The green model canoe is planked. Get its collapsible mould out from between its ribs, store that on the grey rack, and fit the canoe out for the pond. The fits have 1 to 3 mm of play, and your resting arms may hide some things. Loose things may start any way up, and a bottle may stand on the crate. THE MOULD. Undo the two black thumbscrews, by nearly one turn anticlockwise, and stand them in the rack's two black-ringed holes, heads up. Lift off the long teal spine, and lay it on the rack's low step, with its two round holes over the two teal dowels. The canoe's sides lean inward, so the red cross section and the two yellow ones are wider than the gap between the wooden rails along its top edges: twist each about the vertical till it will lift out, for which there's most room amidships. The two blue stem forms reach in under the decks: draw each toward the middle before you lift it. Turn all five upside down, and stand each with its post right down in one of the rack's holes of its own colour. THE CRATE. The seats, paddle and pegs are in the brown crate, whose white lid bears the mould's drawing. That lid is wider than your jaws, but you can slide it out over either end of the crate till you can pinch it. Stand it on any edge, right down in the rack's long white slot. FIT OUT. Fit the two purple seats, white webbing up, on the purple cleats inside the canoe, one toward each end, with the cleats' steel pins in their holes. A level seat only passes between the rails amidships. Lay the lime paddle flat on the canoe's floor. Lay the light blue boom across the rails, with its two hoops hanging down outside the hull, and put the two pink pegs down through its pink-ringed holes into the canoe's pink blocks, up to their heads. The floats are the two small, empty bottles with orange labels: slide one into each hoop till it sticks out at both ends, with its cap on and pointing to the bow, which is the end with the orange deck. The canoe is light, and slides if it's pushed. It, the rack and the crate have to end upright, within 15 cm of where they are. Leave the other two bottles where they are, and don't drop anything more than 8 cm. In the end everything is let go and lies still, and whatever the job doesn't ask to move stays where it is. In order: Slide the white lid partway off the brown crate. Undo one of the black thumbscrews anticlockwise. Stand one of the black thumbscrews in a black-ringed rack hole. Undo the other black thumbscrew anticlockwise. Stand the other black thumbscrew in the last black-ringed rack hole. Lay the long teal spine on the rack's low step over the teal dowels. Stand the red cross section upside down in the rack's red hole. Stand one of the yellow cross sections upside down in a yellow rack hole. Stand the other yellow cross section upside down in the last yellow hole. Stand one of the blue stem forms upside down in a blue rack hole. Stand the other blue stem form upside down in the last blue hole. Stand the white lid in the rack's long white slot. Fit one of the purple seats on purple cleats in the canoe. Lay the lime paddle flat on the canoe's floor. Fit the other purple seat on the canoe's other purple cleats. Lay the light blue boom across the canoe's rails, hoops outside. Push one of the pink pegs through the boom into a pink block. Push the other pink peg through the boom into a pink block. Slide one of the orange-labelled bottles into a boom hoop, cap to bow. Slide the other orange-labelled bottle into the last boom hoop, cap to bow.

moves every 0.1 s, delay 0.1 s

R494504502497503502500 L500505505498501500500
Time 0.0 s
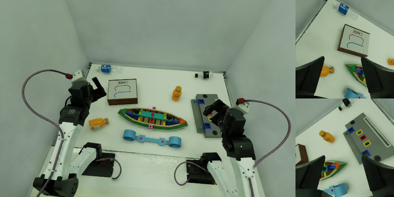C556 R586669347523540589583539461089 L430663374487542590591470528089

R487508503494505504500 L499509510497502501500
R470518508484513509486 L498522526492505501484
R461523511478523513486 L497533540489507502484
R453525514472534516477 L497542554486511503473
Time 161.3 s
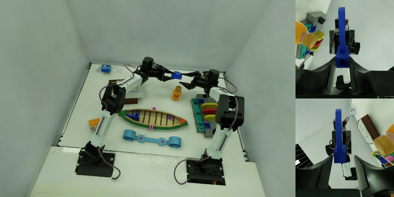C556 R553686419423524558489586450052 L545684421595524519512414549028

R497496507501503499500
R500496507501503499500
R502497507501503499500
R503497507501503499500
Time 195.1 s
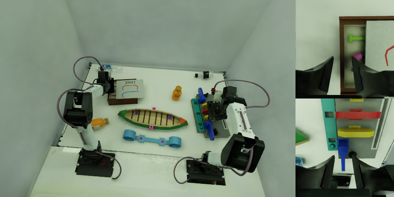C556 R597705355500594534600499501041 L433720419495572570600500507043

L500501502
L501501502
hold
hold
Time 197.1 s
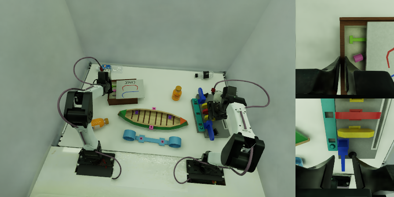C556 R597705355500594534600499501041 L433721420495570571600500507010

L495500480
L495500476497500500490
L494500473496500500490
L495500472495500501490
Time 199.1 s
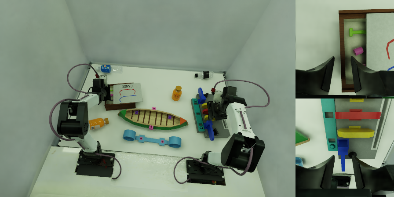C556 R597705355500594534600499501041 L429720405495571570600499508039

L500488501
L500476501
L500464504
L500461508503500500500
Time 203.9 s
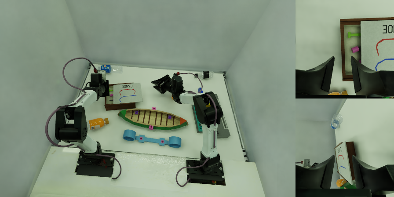C556 R510710426438529573531594489041 L429709405495571570600499508039

R459506525511491526500
R467504517509492522500
R477496509508494516500
R483490505507495512500
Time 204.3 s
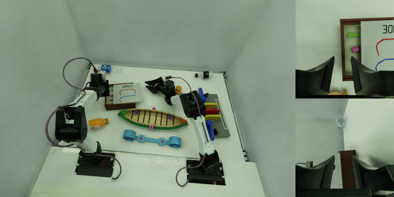C556 R498722436428510569508600494041 L429709405495571570600499508039

R489485501506497508500
R492483499506498506500
R494486498505499504500
R495489498505499503500
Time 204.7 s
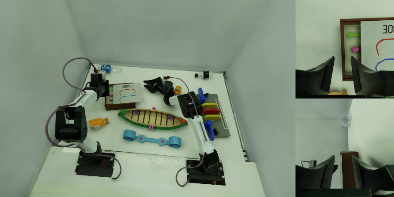C556 R496720437427504568503600497041 L429709405495571570600499508039

R495491498504500502500
R495492498504500501500
R496494498503500501500
R497496499
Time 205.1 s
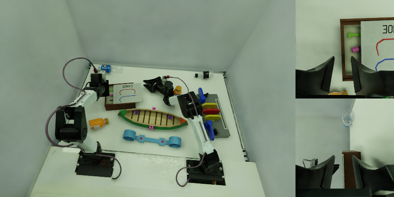C556 R495719436426502567501600499041 L429709405495571570600499508039

R500498501
R501499502
R502501502
R502501501
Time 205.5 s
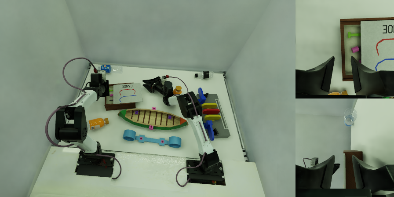C556 R494718436426500567501600500041 L429709405495571570600499508039

R502501501
R501501501
R501501501
R501501501
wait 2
R498501498500499500500
R494501496
R489501492500497500500
R484501489500496500500
R479501486500496500500
R478501485500495500500
R478501485500495500500
R481501486500496500500
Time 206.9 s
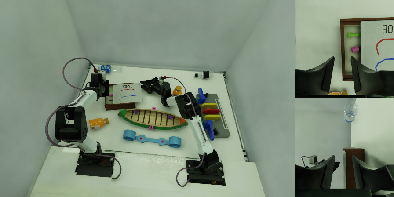C556 R489718432424500564501600500041 L429709405495571570600499508039

R485501489500496500500
R487501490500497500500
R491501493
R494501495
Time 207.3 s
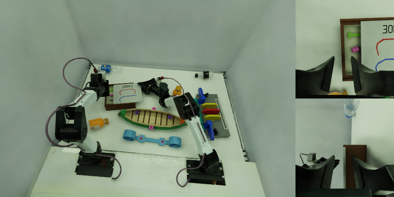C556 R485718430422500562501600500041 L429709405495571570600499508039

R496501497
R497501498
R497501498
R498501498
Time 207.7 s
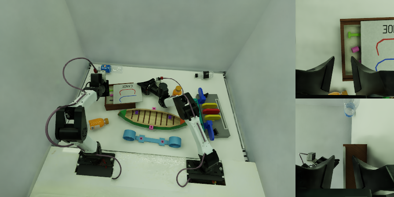C556 R484718429421501562501600500041 L429709405495571570600499508039

R498500499
hold
hold
hold
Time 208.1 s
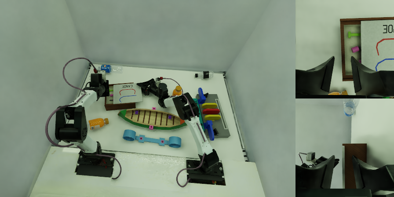C556 R484719429421501561501600500041 L429709405495571570600499508039

R500499500500500500460
R500499500500500500460
R500500500500500500471
R500499500
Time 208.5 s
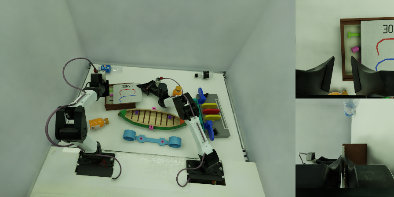C556 R484719429421501561501600500005 L429709405495571570600499508039

R500499500500500500495
R500499500500500500495
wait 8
R500493499
R500488499
R500475499
R500462499
R502447498
R504434497
R517417493504503497495 L507497496499503500507
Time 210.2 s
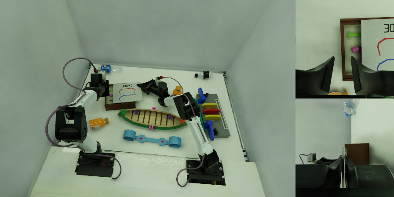C556 R484713429421503561502600497005 L429709405495571570600499508039

R530409490507506493495 L514494492499505500507
R546411487508509487495 L530486482497513500524
R557414488510511483495 L547476474498520501519
R568426491510514479495 L554469471498523500518
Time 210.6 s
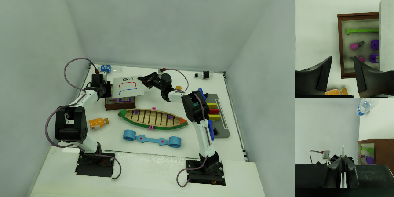C556 R490687424423505564510599505005 L434709401499574567600500501064

R574439491508515477495 L552466472499523500506
R574452488505515474495 L538474479499518500500
R573460484503513472495 L526477487500513500500
R575466481501513471495 L515479495502508500500
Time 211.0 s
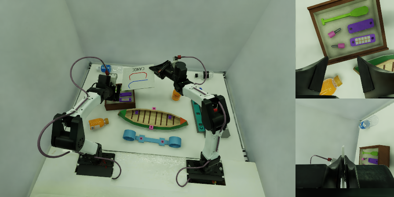C556 R510664422434511574530595512005 L447705393512577563598500482070

R578467480500512470495 L510479500504505499500
R581464480501511469495 L508478504505504499500
R583460478502510469495 L507478506506503499500
R585466474501509468495 L507478506506503499500
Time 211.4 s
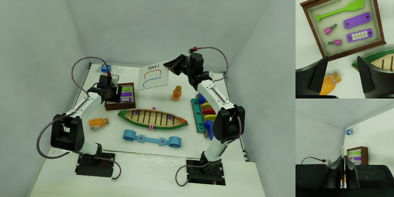C556 R532652418448526582555583509005 L448705391512578561598500480070

R586474471499507467495 L507478507506503499500
R588485469496506466495 L506480507506503499500
R589493467494504466495 L504486505504502499500
R589503465492503466495 L501496501
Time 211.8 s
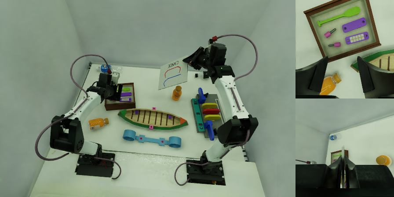C556 R555643414463536586575566504005 L449700393515575564598500478070

R588510464491501467495
R585519464490499468495 L500503499
R582526466489497469495 L500503499
R579535469487495472495 L500503499
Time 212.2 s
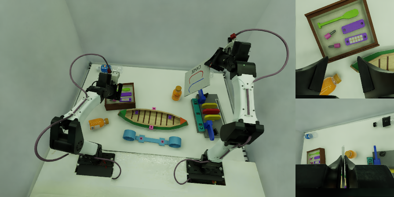C556 R583643406482550585591541496005 L449699393515574565597500477070

R576539471487493474495 L500502500
R573545474487492476495 L500502500
R570549476487491478495 L500502500
R561558479487490482495 L500502500
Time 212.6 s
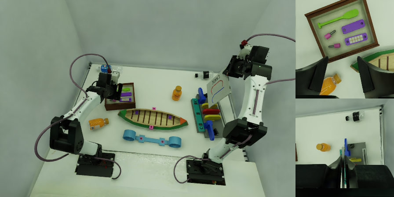C556 R611653397498562578599513493005 L449699393515574565597500477070

R554568481486490485495 L500502500
R535566487489491490495 L500502499
R520556495495492494495 L500502499
R508537501500494496495 L500502500
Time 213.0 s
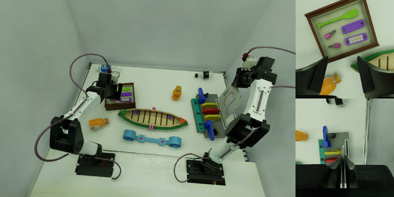C556 R624672391500573568600502497005 L449699393515574565597500477070

R505522503503495497495 L499502500
R504506502504497498495 L499502500
R503499500504497498495 L499502500
R501497498503498499495 L499502500
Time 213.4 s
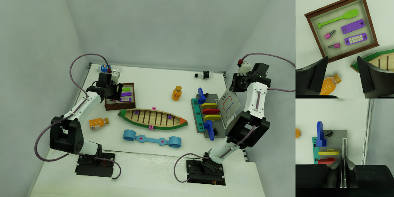C556 R625679393500573568600500499005 L450699393515575565597500477070

R500499496
R499499495
R499500494
R499499494
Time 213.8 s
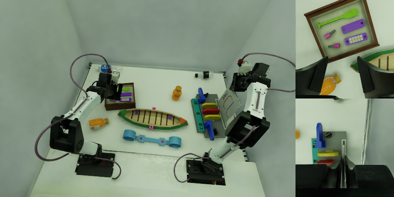C556 R625679393500572569600499500005 L450700393515575565597500477070

R499497495
R499495498
R499497499
hold
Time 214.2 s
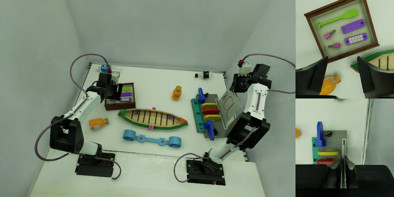C556 R625678392500572570600499501005 L450700393515575565597500477070

hold
R501502500
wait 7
R501503500 L502502500499505501500
R501505500 L505503502498509502500
R502506500 L511506504496523505490
R501507500 L516507508494535508490
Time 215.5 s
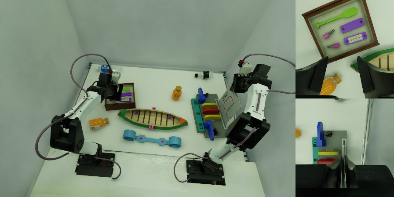C556 R625679392499572570600500501005 L451702392518577561596500471067

R501505501 L521504512493548511483
R501504501 L524503514493556512490
R501503501 L526505510492562512485
R501502501 L526508505491564512491
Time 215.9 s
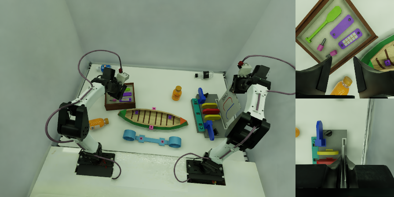C556 R625680391499572569600500501005 L456705397531584545578505437050

R500503501 L526510501489566512493
R500502501 L526510497488566512500
L523516491490553509500
L516522485492538505500
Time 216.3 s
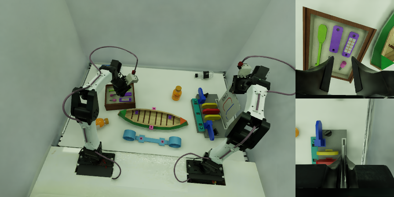C556 R625681392499572569600500501005 L463710405537592514525505403042

L507520480494523502500
L504514486496513500500
L505510488496508499500
L505508489496505499500
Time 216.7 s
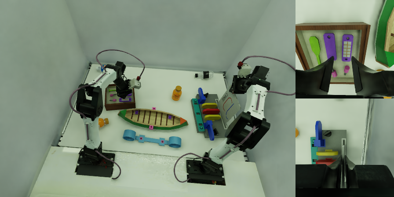C556 R625681392500572570600500501005 L464715402536593505508503400042

L506506490497504499500
L506505490497503498500
L506504491497503498500
L506502492497503498500
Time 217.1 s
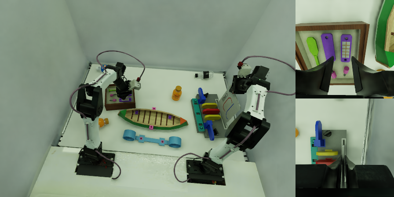C556 R625681392500572570600500501005 L464716401536593504508502400042

L506501493498503498500
L504501494498502499500
L502501494
L500500496
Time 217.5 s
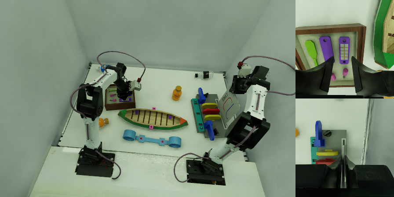C556 R625681392500572570600500501005 L465716400537593503505501400042

L499500497
L499500498
hold
hold
